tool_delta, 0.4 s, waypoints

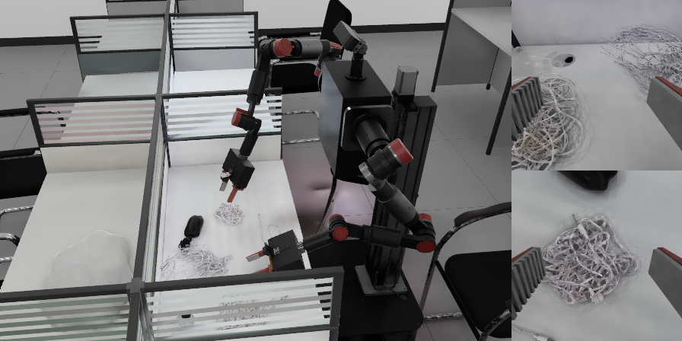R -110 1178 1567, -39 90 -18, -42 0 91, 70. L -12 1156 1160, -91 39 -10, -10 3 99, 70. Camera 1275, 0 56 83, 100 0 0

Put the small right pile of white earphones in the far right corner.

R507497527500500499493 L500500500500500500500
